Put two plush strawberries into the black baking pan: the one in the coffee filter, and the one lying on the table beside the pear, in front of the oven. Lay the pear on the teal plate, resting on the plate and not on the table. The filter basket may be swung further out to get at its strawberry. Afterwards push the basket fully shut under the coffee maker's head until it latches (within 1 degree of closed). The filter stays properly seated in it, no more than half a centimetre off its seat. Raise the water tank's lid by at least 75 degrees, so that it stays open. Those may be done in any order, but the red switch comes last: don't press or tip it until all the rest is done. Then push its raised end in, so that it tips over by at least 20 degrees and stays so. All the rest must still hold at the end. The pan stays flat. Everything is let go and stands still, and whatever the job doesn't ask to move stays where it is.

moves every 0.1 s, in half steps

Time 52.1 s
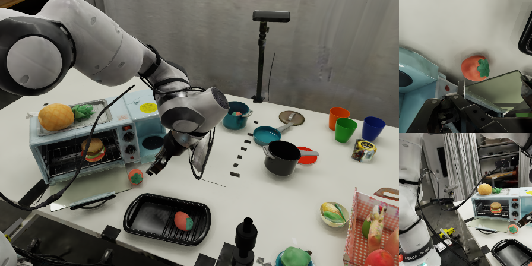C537 R460672434441580513477498403071e428546363

R502526522497474500500
R508526516497478500500
R510526512497480500500
R510526512497482500500
R509526514494484499500
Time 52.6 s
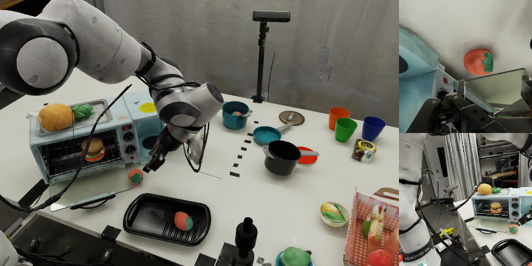C537 R457672437440579508490502401071e428547365

R509526514494484499500
R509524514494484499500
R509526514494484499500
R515526511494488499500
R519526508494492499500
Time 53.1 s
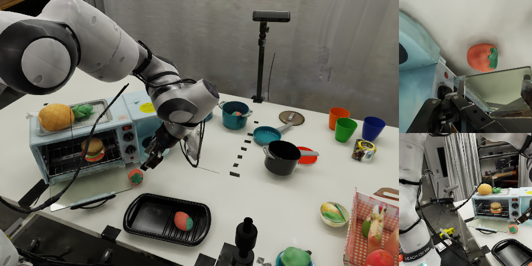C537 R454672439439579505497504400071e428548367

R524526504493494498500
R524524501492496499500
R524524501492496499500
R524524501492496499500
R524522504493498501500
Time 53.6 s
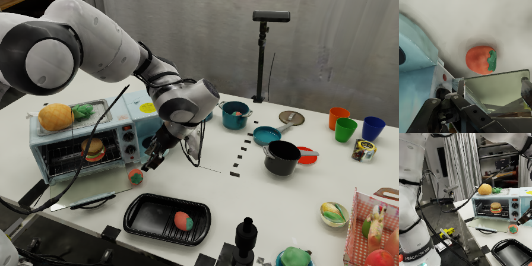C537 R454673439440580503500503400071e428548367

R519518505
R515510503
R510502502
R504494499
R499490498
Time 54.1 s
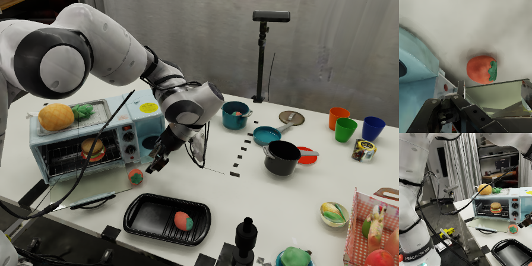C537 R457677440439579500500500400071e431552371

R496490498
R495492497
R495494497
R495494497
R495494497
R495494497
R495494497
R493496495
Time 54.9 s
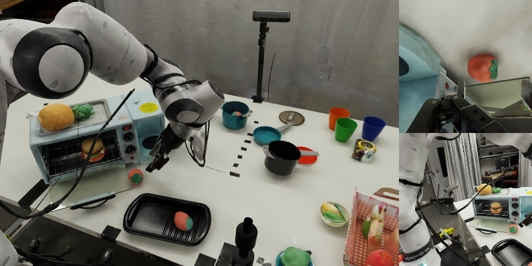C537 R457676440439579501500501400071e431552370

R495500494
R495502494
R496502495
hold
hold
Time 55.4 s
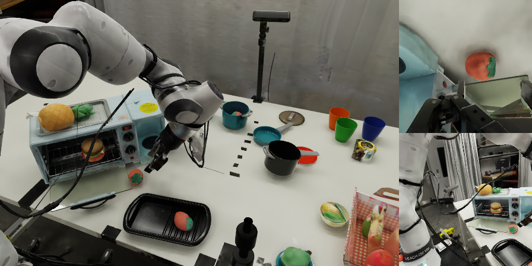C537 R457675439439579500500500400071e430551370

hold
R503502503
R503502503
R487526506501502502500
R471548508499502506500
R456566510499502508500
R452574514499502508500
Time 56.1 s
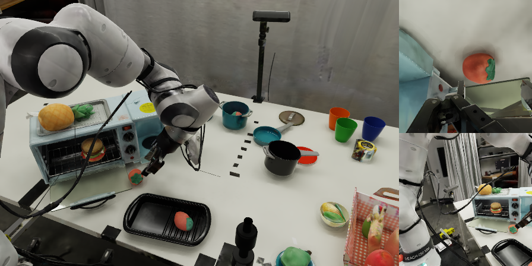C537 R453680438439579499500499400071e430552370

R458572519501504507500
R465564521504504507500
R471552521505504506500
R477544522505504506500e519522513
R479536522507504505500e520520509
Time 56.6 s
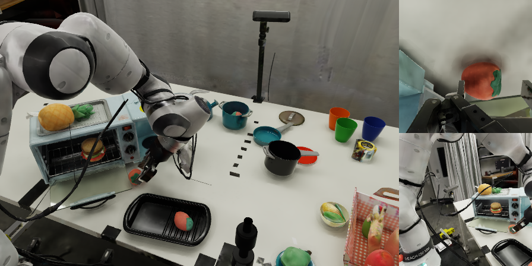C537 R447688439438579497501497400071e431554373

R482532520507504505500
R491526515505506506500
R495524512505506506500
R493526514504506507500
R490528516504504507500
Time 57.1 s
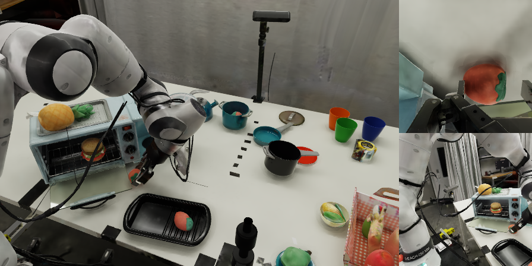C537 R444690439438579498501498400071e431554373

R490530516505504506500
R493526516505506506500e525520505
R496522517505506506500e524518504
R499518514504506507500
R502516512504506507500
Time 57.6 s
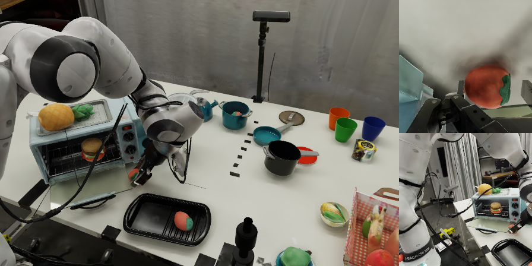C537 R443692439438579499500499400071e432555373

R502516512502504506500
R500516513502504506500
R500514513502504506500
R501512514504504505500
R504506515
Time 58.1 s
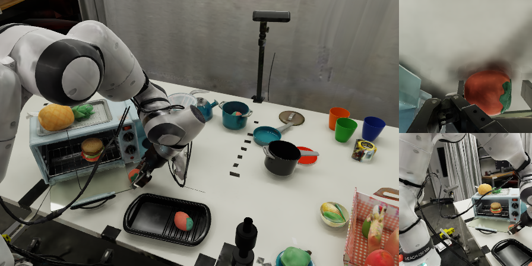C537 R443694439436577500498499400071e434556373

R506500513
R503498510
R501496504
R498496501
R497498497
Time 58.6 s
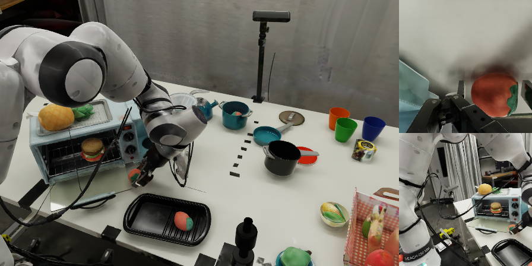C537 R444694441436577502498500400071e434557374

R497498497
R497498497
R497498497
R497498497
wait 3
R500498497499500498460
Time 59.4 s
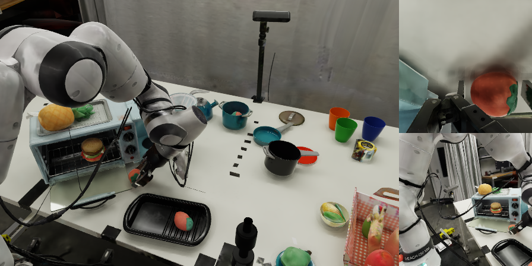C537 R443694441436577501498500400071e434557374

R500498497499500498460
R500498497499500498460
R500498497499500498460
R500498497499500498460
R500498497499500498460
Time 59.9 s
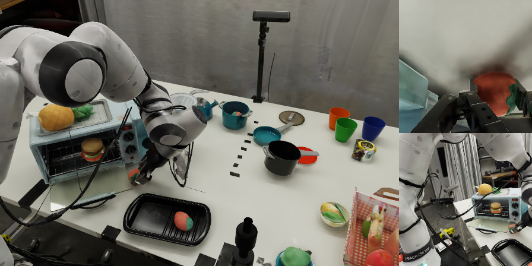C537 R443694441436577501498500400045e434557374

R500498497499500498460
R500498497
R500498497
R500498497
R500498497
R519460498
R537422498
R553388492
R565370485
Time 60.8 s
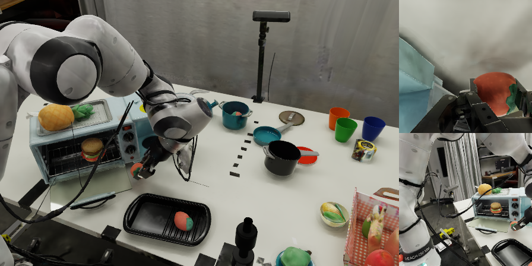C537 R447685441436576502498501400045e433554371

R563388464494508492490
R557416446490516488490
R543452426486526483490
R529478409482532478490
R520496395481536474490
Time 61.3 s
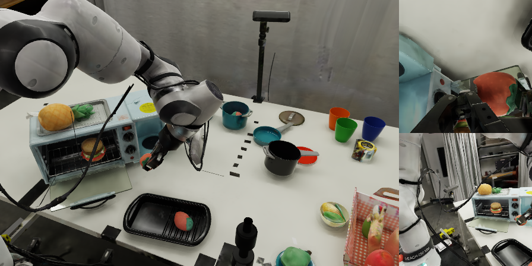C537 R457671435441580506486497401045e429546362

R515502389481538474490
R513502386483538473490
R516500386482538471490
R515498392483536473490
R512496407485532476490
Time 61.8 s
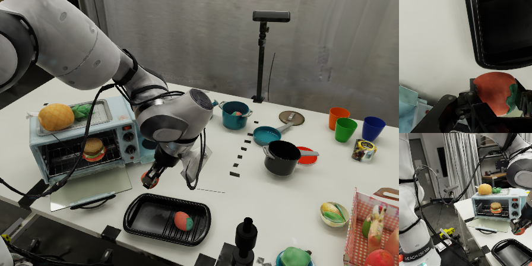C537 R462673417456589510461491409045e421537350

R511494421488526479490
R507494445492516484490
R506496454493514485490
R508496460493512485490
R510498461493512485490
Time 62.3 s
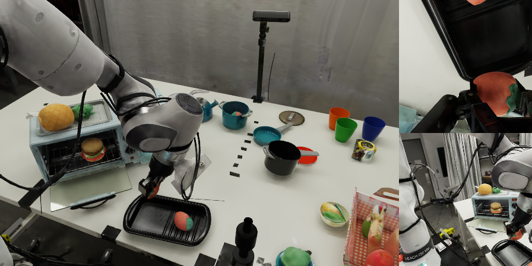C537 R463673407465593511447490416045e416534343

R509496464493510488490
R509494467494510489490
R510492468494508489490
R512492467495508488490
R512492467495508488490
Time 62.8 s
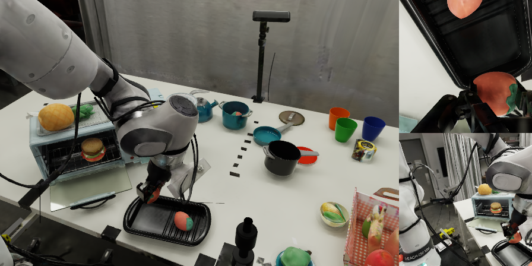C537 R464673403469595510442490419045e415533340

R510492474497506490490
R508492478496504493490
R507492484498502494490
R509492485498500494490
R510492487498500494490
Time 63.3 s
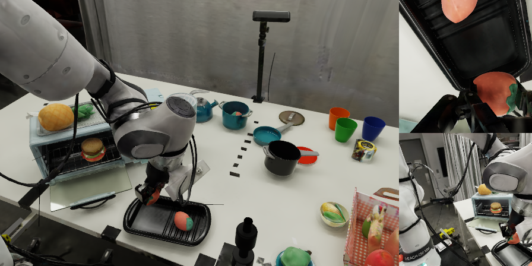C537 R464673401471595510440490420045e414532339

R510492487498500494490
R508492488
R504494492
R502496496
hold
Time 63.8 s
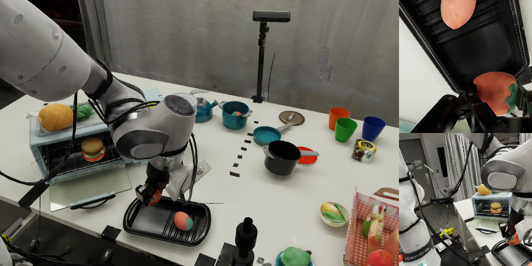C537 R465672399473596509440491421045e413532337

hold
R500504503
R500504503
R500504503
hold
hold
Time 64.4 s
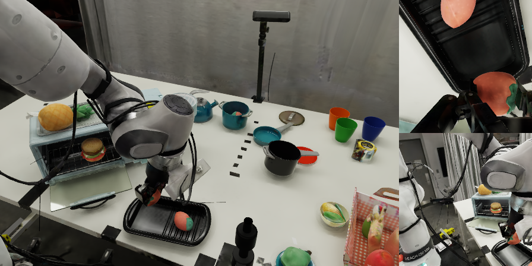C537 R465672400473596509440491421045e413532337

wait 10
R501532502
R501558502
R500570503
R497574505
R498566507
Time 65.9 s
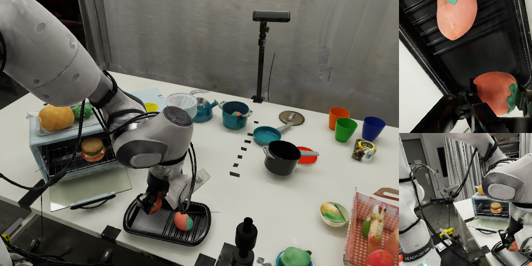C537 R465682398474596507439490421045e417534343

R499554508
R500540510507498502490
R501528514507498502490
R503520516507498502490
R503512516507498502490
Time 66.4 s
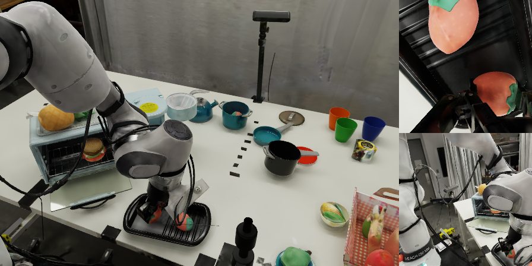C537 R464689398474596507440489421045e421536348

R506512516507500502490
R506514516506500501490
R507516518506500501490
R506516516506498501490
R506512516507498502490
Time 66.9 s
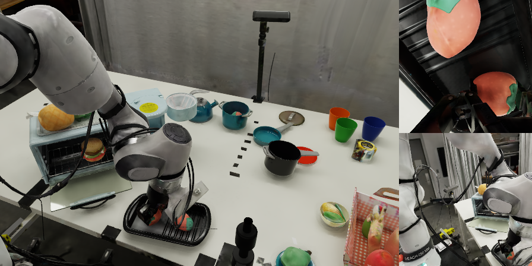C537 R464692398474596507440489421045e422537350

R506506516505498503490
R508502516507500502523
R508500516507500502523
R507498515507500502523
R507500515507498502519
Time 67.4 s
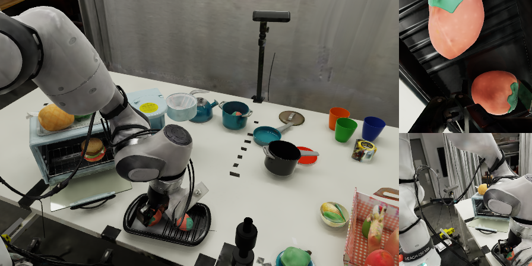C537 R465692399474596508440490421066e423538351

R505500512504498502505
R504500507
hold
hold
hold
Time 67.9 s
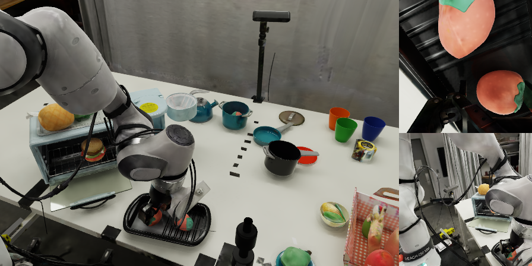C537 R465693400474596509440491420068e423538352

hold
hold
hold
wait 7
R505452496
R512406495
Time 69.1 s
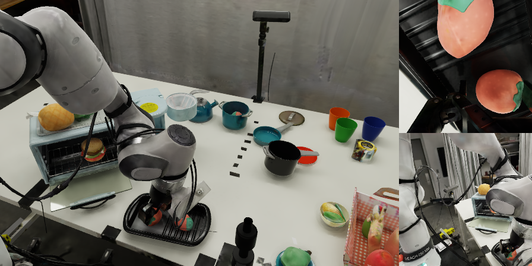C537 R466691400472596509440490420068e422538350

R517364499
R517334504
R509334534501508494500
R504348556501512492500
R502374581498516488500
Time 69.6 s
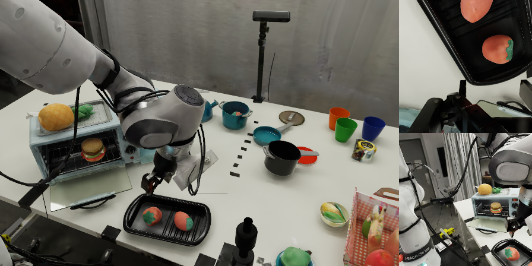C537 R470664406472595513438493422068e413532338

R501396600495516488500
R500412614495516488500
R504420621495516488500
R506436611495516491500
R510452600494514492500
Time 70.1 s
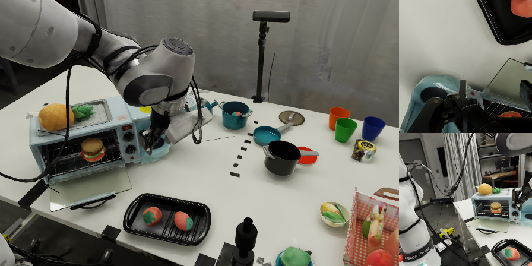C537 R469646428478596519431498428068e410531337

R514466592494512492500
R516488567492510494500
R514494571492510494492
R515496578492512491492
R514490592492514491492
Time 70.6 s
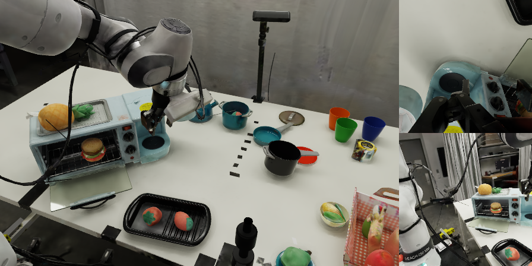C537 R470641440481596520427500432061e411532341

R511494576494512492500
R512498584495512491490
R514502587495514491490
R516500598495516488490
R514504584497514490500
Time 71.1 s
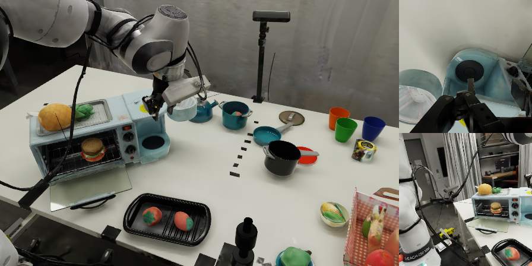C537 R470637455485596522422502437050e414535349

R514506589497514490490
R515508594498514488490
R517508605498516488490
R515510588498512488500
R514512592498514488490
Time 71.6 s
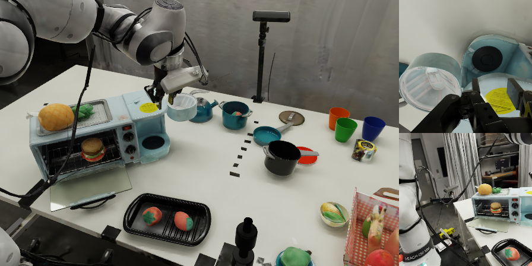C537 R471636469489597523418504442040e417539357

R516512598498514488490
R515508609501516489490
R512508591500514490500
R513510595500514490490
R514510599500514490490
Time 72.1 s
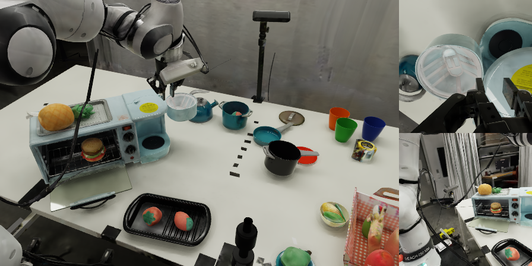C537 R472636483493597524415507448025e420544366

R515508609501516489490
R512510591500514490500
R512510594500514490491
R512510596498514488491
R513508601498516488491
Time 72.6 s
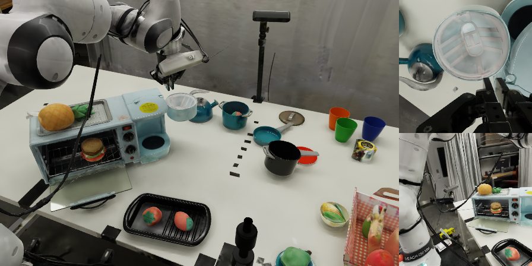C537 R473636498497596527412510454011e422552375

R513508588498514491500
R513510582498512491490
R516510573498512491490
R515508565500512490490
R513508560500512490500
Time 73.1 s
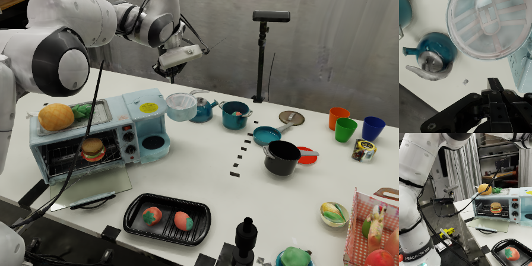C537 R474636510500596527410512458001e423560383

R511508551500510490500
R508506545498510491500
R509506539498510491500
R509506536498510491500
R509508536498510491500
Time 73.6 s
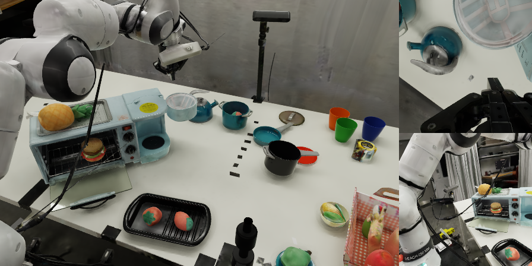C537 R474636515502596527409513460001e424566387

R508508535498510491500
R508508529498508491500
R507508525498508491500
R507508518498508491500
R507508515499508493500
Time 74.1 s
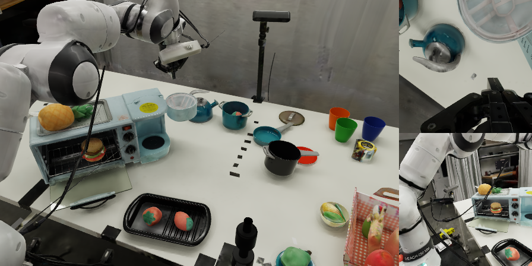C537 R475636518502596527409514460001e424569390

R505508512499506493500
R506508511499506493500
R505508512499506493500
R503506510499504496500
R502504509
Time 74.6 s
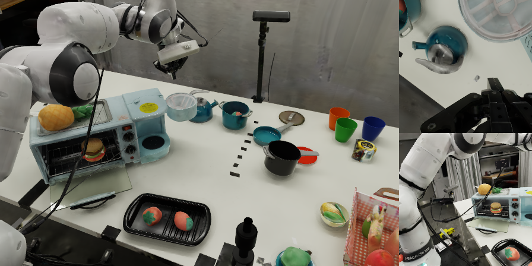C537 R475637519506596526409516463001e424571391

R504500505
R503498500
R503498497
R500498497
R499498496
R499500496
R499500496
R499500496
R499500496
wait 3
R502528496
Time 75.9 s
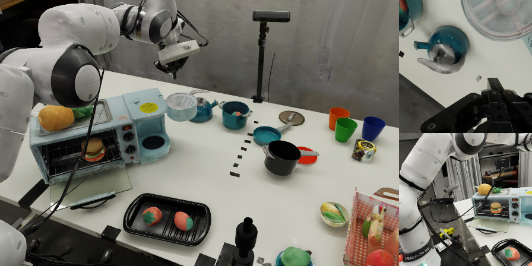C537 R476637519507596526408516463001e424572391

R503558495
R503564495
R509582492
R512590490
R510570490506496501500
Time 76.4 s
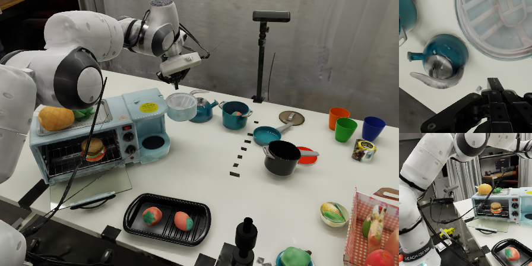C537 R477649518507597525408516464001e425573392

R516548482510490502500
R521526475515484503500
R525512464518478506500
R523502453519476510500
R522496435520474515500
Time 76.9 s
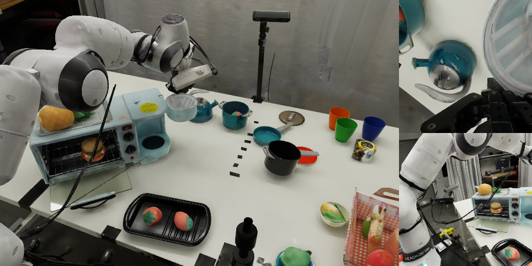C537 R486656514505595532412519457001e429571389

R518494424521470516500
R511496413522468518500
R505496405522468518500
R493498400521468519500
R485500396521468519500
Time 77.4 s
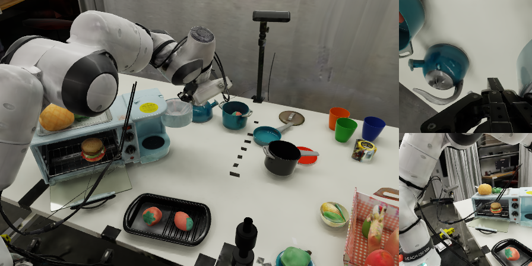C537 R492655501487589543420517442001e438564378

R470500398518468522500
R459502394516466523500
R449502397513466525500
R442504398512464527500
R428500409511464530500
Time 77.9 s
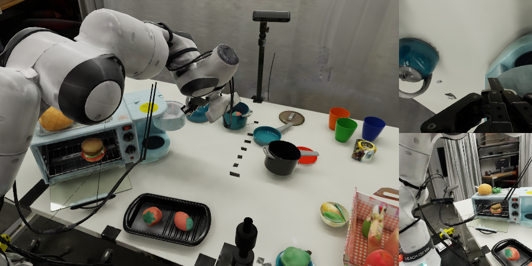C537 R490656486467583545431511429001e443559368

R420494421510466531500
R411488436508466529500
R410488450507470528500
R421486467506476523500
R428488479507484518500
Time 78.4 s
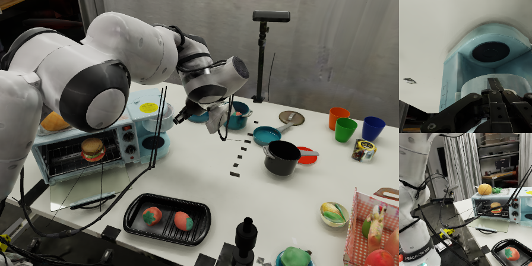C537 R478657474445575535447501415001e447558364

R437490487506490513500
R443492490506492511500
R452492492508496509500
R457490494508498506500
R458488496507500505500
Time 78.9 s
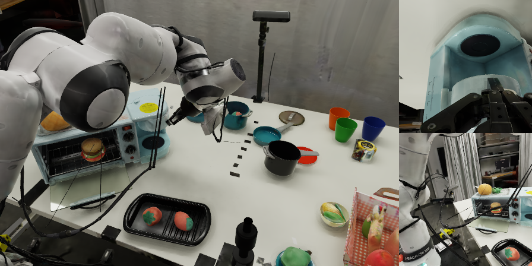C537 R472657472439573532452498412001e446558364

R458488496507502505500
R457486494508502504500e487472477
R458486496508502504500e484472477
R462486495507504502500
R469488494507504502500
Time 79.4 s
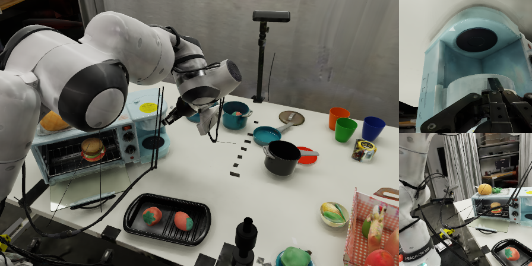C537 R468657472438572531453498412001e446557363

R473490496506504501500
R473490496507502502500
R475490497507502502500
R475490497507502502500
R475490497507502502500
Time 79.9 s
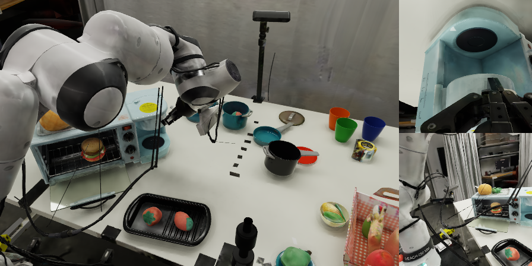C537 R468657472438572532452499412001e446557363

R475490497504502502500
R475492497
R476496499
R476498499
R477500501
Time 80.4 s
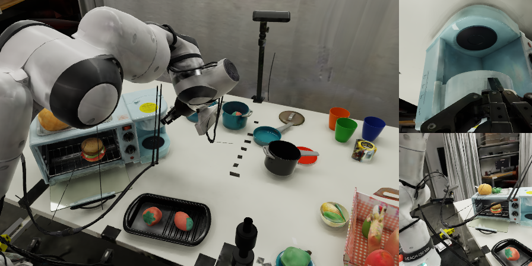C537 R468655471440572534451500413001e445555362

R478500502
R478500502
R478500502
R506496511499504511500
R534492519497510518500
R538492521495510519500
R562496535491514523500
R581504548489516527500
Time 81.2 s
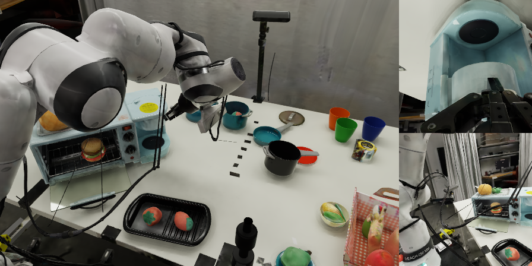C537 R471651473436568536447495415001e447557362

R572514544491514523500
R559524563489516527500
R540530581486518530500
R528528588484518531500
R505528597488514523500
